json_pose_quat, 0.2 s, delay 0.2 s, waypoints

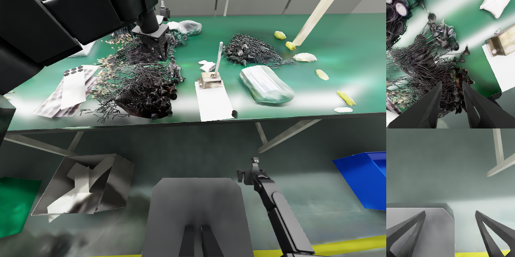R 317 -282 -317, 49 0 -87, 0 -100 0, 99. L 668 155 131, 17 -6 -98, -43 -90 -1, 40. Base. Camera 217 26 351, 50 0 -86, 0 -100 0
{"right": {"position": [0.317, -0.282, -0.317], "rotation": [0.001, -0.967, 0.000, -0.254], "gripper": 0.099}, "left": {"position": [0.668, 0.155, 0.131], "rotation": [0.013, 0.971, -0.220, 0.088], "gripper": 0.040}, "base": [0.000, 0.000, 0.000]}

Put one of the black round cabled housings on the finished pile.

{"right": {"rotation": [0.002, -0.966, 0.000, -0.257]}, "left": {"position": [0.686, 0.107, 0.116], "rotation": [0.001, 0.944, -0.330, 0.026], "gripper": 0.039}}
